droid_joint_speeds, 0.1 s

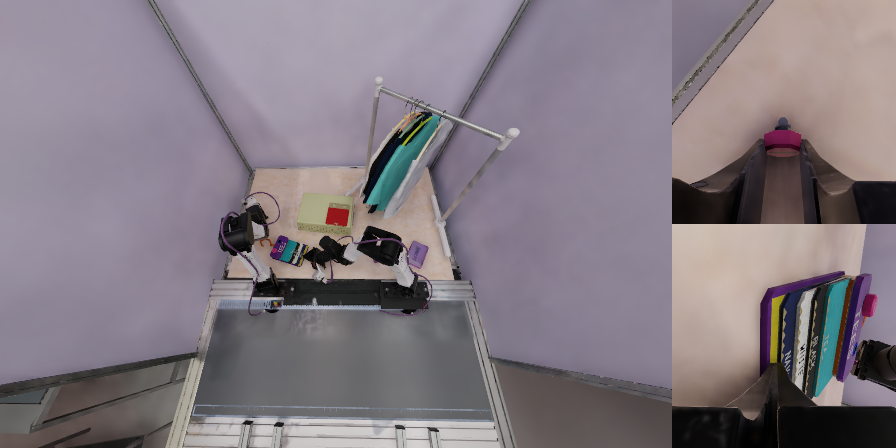R joints 65 121 50 38 -32 -99, 153 170 17, -19 88 -44, 9 47 88, 0. L joints 15 107 34 52 -16 -5, 410 459 30, 80 49 -36, 52 -86 -2, 23. Camera -164 -15 962, 47 3 -88, 1 -100 -3

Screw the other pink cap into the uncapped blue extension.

[0.00, -0.01, 0.00, 0.00, 0.00, 0.00, 1.00, 0.05, -0.89, 0.17, -1.60, 0.28, -0.77, 0.92]
